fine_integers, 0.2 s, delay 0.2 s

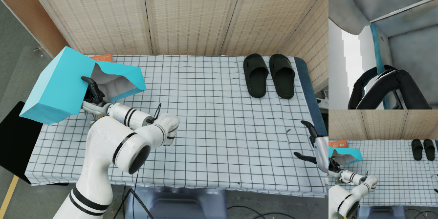R 325 -423 227, 56 51 -66, 76 0 65, 105, tips -30 65 141, -36 157 141, -34 81 86, -46 80 70, -60 81 56. L 456 294 416, 44 34 83, -6 93 -35, 5, tips 24 96 107, 52 105 132, 45 79 82, 56 80 65, 68 77 50. Camera 144 0 879, 40 7 -91, 3 -100 -6
32465,-42307,22735,17356,21317,12398,10495,-3043,6530,14122,-3570,15727,14125,-3391,8056,8616,-4639,7999,6985,-6014,8078,5559,45636,29446,41636,-3659,4585,-181,471,2410,9592,10652,5215,10536,13246,4500,7897,8209,5574,7997,6545,6766,7735,4993

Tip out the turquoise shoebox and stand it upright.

32465,-42307,22735,17356,21317,12398,10500,-3043,6530,14122,-3569,15731,14124,-3391,8056,8616,-4639,7999,6984,-6013,8078,5558,41855,30679,43494,-4533,4645,-40,0,2458,9575,10669,5212,10518,13237,4500,7897,8209,5574,7997,6545,6765,7735,4992
